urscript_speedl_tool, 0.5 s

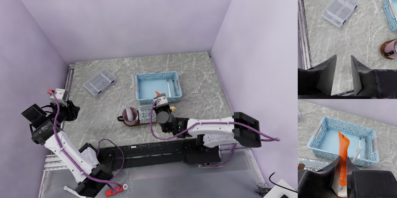R 50 741 391, -19 12 98, 95 -21 21, 11. L -380 680 320, 13 48 87, 99 -2 -14, 34. Camera 940, -1 88 47, 100 2 0

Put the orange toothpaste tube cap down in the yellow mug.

speedl(in_tool([-0.040, 0.000, -0.010, 0.00, -0.01, -0.01]), a=5) # right
rq_move(255) # right
speedl(in_tool([0.000, 0.000, 0.000, 0.00, 0.00, 0.00]), a=5) # left
rq_move(157) # left
